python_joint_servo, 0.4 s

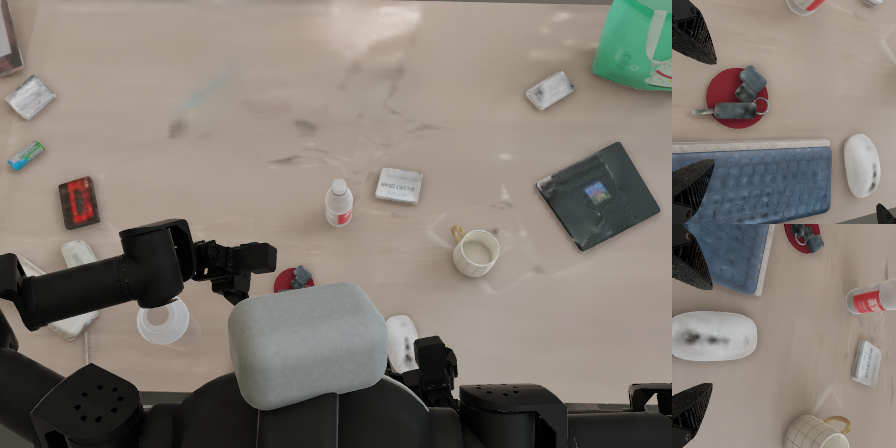R joints -25 -80 104 -149 -56 -5 -65, 186 -181 78, 61 12 -78, 19 -98 0, 92. L joints -59 63 -84 -131 35 48 -29, 307 95 72, 0 -50 -87, -100 0 0, 92. Camera 11 -37 1274, 34 0 -94, 2 -100 0
right.servo_j([-0.429, -1.401, 1.813, -2.608, -0.980, -0.095, -1.139])
right.gripper.move(0.092)
left.servo_j([-1.025, 1.104, -1.467, -2.282, 0.616, 0.834, -0.507])
left.gripper.move(0.092)

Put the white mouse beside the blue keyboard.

finish()
